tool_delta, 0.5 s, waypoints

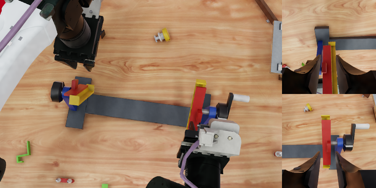R 113 595 81, 13 34 93, 99 -1 -14, 28. L -130 627 227, 3 99 12, 98 -1 -18, 29. Camera 755, 0 97 24, 100 0 0

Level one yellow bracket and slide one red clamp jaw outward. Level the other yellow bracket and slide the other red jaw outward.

R500500500500500500499 L498494495502499497499
